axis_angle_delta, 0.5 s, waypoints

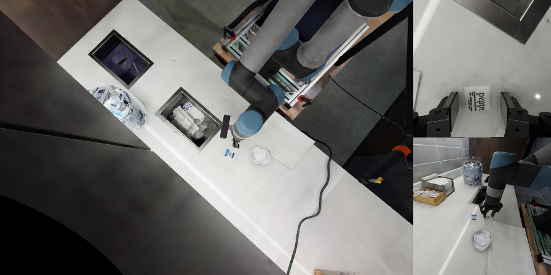R 413 154 20, 0 0 -100, -82 -57 0, 42. Camera 587 142 856, -8 -9 -99, -71 70 0

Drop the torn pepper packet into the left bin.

position: 0.0 0.0 0.0; rotation: -0.13 0.73 0.66 0.1; gripper: 3.5
